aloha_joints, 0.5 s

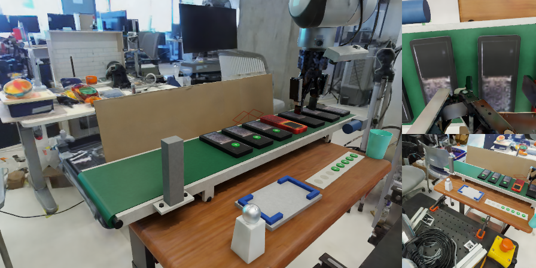R joints -15 43 -6 -90 4 133 -22, 659 -248 89, 0 -2 -100, 1 100 -2, 64. Camera 251 422 295, 75 -55 -37, -59 -81 2
[-0.267, 0.754, -0.105, -1.569, 0.062, 2.330, -0.379, 0.73]

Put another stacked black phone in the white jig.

[-0.277, 0.818, -0.087, -1.515, 0.076, 2.331, -0.412, 0.72]
